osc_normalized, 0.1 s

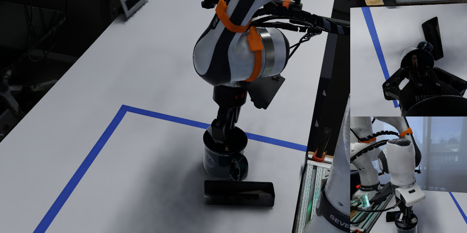R 278 -184 78, 2 12 -99, 14 98 12, 34. Camera 134 629 828, 24 -73 -64, -95 -31 0

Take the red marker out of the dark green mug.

[0.000, -0.001, 0.002, 0.000, 0.000, 0.000, 0.22]
